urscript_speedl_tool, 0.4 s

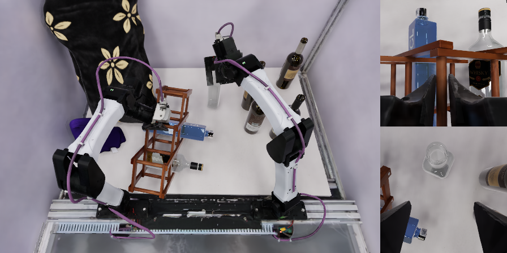R 106 694 609, -7 71 70, 99 -3 13, 84. L -107 744 424, 80 59 -7, -21 17 -96, 12. Camera 968, -2 87 49, 100 3 0

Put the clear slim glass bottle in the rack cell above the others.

speedl(in_tool([0.011, 0.003, 0.007, -0.01, 0.02, -0.01]), a=5) # right
rq_move(0) # right
speedl(in_tool([0.000, 0.000, 0.000, 0.00, 0.00, 0.00]), a=5) # left
rq_move(255) # left
